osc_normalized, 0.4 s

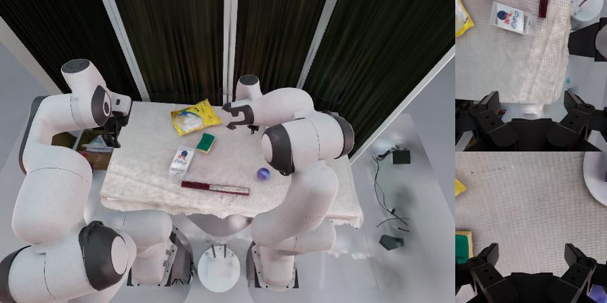R 517 -118 126, -1 1 -100, -26 -97 0, 85. L 332 344 353, 0 -1 -100, -100 0 0, 85. Camera -187 -43 1165, 49 0 -87, 1 -100 1

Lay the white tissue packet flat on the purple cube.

[-0.128, 0.346, -0.024, 0.000, 0.000, 0.000, -1.00, 0.000, 0.000, 0.000, 0.000, 0.000, 0.000, -1.00]
